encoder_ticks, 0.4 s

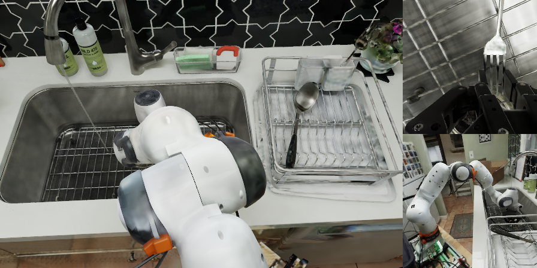R joints -28 45 0 -101 -1 146 -47, 570 -306 -202, -4 -1 -100, -34 94 0, 25. Camera 129 -10 764, 36 -40 -84, -75 -66 -1
1735,2565,2047,904,2033,3707,1515,25

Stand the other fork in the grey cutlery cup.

1734,2558,2047,896,2033,3709,1514,0
